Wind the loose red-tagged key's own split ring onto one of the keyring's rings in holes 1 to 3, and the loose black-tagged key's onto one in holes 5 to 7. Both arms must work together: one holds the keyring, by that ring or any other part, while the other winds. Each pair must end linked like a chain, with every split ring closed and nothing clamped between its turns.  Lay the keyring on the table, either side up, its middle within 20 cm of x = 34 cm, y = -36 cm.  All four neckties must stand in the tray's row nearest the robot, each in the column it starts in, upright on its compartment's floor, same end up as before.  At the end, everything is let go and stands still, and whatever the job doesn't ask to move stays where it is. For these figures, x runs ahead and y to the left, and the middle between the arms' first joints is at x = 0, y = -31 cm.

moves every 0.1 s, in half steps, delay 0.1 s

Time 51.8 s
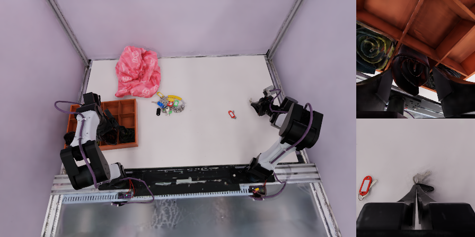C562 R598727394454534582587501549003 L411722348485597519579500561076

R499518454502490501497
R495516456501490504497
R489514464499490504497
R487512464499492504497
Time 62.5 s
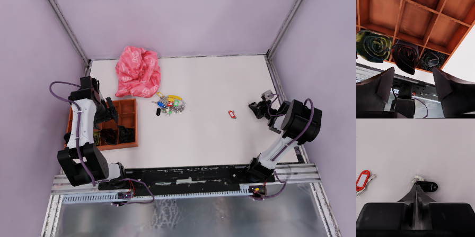C562 R596732394450530581585499552003 L415703353489597522590501544076

R498514494
R498512494
R498514494
R498514494
R498512494
R498514494
R498512494
R498514494
R498514494
R498512494
R498512494496500501514
R498512494496500501512
R498514494496500501511
R503510495
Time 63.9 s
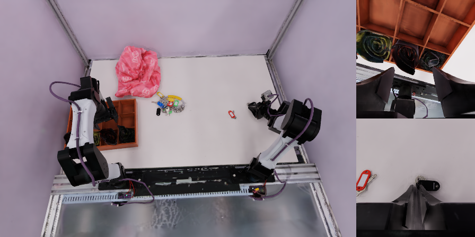C562 R595732393450530581585499553015 L415703353489597522590501544076

R503510495
R503510495
R503510495
R503510495
R503510495
R503510495
R503510495
R503510495
R503510495
R503510495
R503510495
R503510495
R503510495
R503510495
R503510495
R502504493
R502496493
R501490491
R501484491498500499500
R503480495489504491500
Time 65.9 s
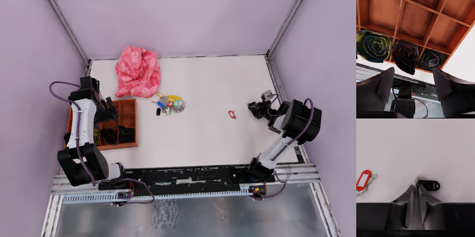C562 R595732393450531581585500553015 L415703353489597522590501544076

R504476501483504484500
R504474501472504477500
R506474500466502471500
R508472500465498469500
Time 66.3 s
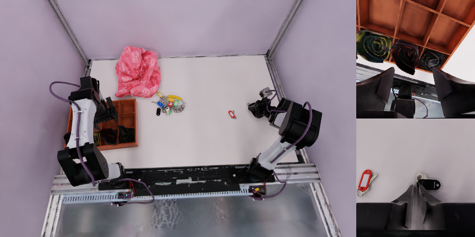C562 R595732392455548576587505549015 L415703353489597522590501544076

R508468500465496467500
R508464506469494466500
R507458515471494465500
R506456519472494465500
